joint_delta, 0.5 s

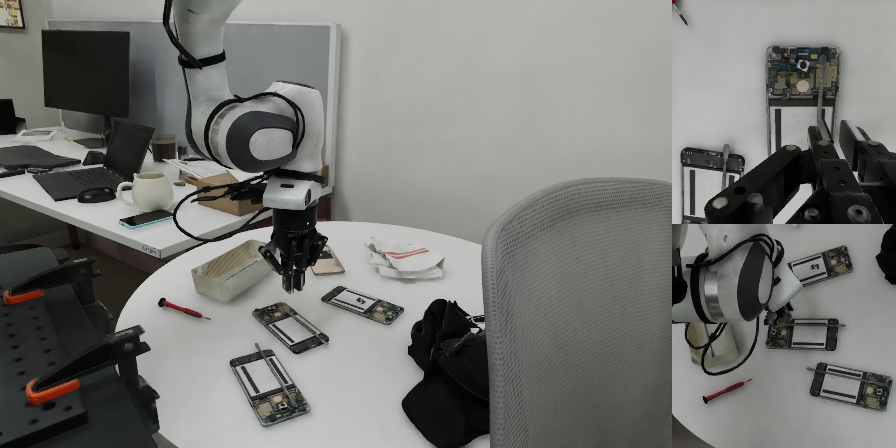R joints 12 46 -3 -123 9 168 92, 523 68 72, 0 0 -100, 100 -1 0, 15. Camera 110 -545 465, 59 72 -35, 78 -62 4

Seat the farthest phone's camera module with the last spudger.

R505485496487500496502501
